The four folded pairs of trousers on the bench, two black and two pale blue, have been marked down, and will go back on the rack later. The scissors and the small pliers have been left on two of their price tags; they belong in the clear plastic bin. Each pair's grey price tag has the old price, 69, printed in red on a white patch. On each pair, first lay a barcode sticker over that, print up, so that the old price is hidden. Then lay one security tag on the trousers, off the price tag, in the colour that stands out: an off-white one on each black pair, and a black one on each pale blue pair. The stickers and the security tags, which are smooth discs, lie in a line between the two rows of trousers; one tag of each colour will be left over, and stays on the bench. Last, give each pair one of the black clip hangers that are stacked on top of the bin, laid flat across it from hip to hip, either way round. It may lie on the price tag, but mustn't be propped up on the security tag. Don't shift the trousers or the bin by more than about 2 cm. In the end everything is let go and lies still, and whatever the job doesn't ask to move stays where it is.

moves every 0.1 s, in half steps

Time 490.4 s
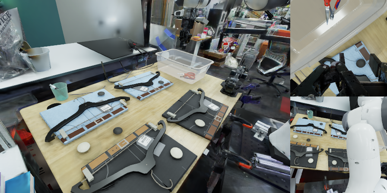C534 R570560489500600500512500401046e596475373

hold
hold
hold
hold
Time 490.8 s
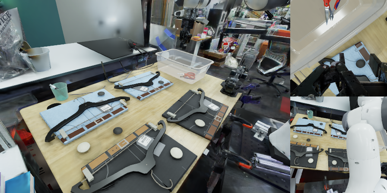C534 R570560489500600500512500401046e596475373

hold
hold
hold
hold
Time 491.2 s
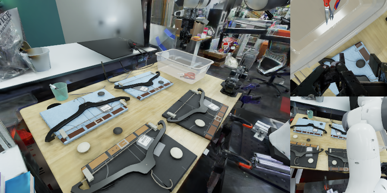C534 R570560489500600500512500401046e596475373

hold
hold
hold
hold
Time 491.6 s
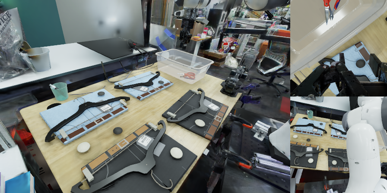C534 R570560489500600500512500401046e596475373

done
